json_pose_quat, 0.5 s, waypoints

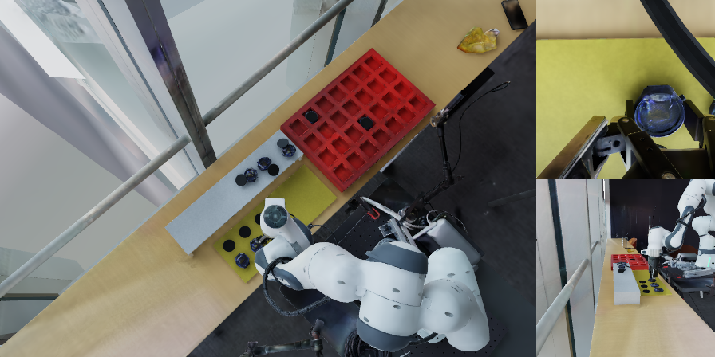R 478 199 23, 0 -1 -100, 0 100 -1, 49. Camera 341 362 1466, 20 -19 -96, -67 -74 1
{"arm": {"position": [0.478, 0.199, 0.023], "rotation": [0.000, -0.002, 1.000, -0.004], "gripper": 0.049}}

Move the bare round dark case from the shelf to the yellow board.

{"arm": {"position": [0.478, 0.199, 0.024], "rotation": [-0.003, -0.002, 1.000, -0.002], "gripper": 0.066}}
